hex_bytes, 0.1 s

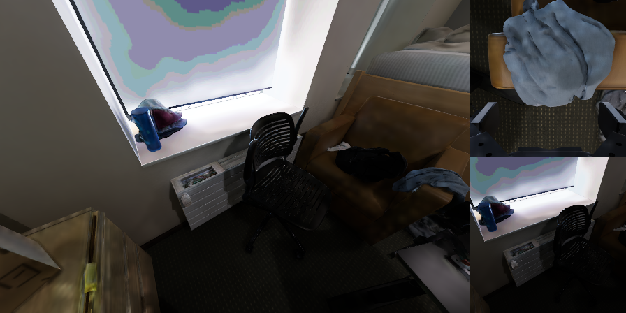R 1104 396 483, -1 100 -1, 83 1 55, 83. Camera 488, 1 65 76, 100 -2 0

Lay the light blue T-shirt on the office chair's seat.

80489785F8F87F47FF4C6
